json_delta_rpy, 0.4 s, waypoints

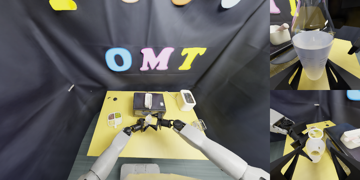R 459 -77 264, 36 86 -37, 92 -39 0, 89. L 468 -57 191, 45 -87 -20, -89 -46 1, 59. Base. Camera 161 59 995, 66 0 -75, 0 -100 0

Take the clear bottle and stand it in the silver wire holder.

{"right": {"position": {"x": 8.0, "y": 22.2, "z": -7.6}, "rotation": {"roll": 0.2, "pitch": 0.0, "yaw": 0.2}, "grip": 1.00}, "left": {"position": {"x": 0.0, "y": 0.1, "z": -0.1}, "rotation": {"roll": -0.1, "pitch": -0.1, "yaw": 0.1}, "grip": 0.61}, "base": {"forward": -0.3, "left": -0.1, "turn_left": 0.0}}
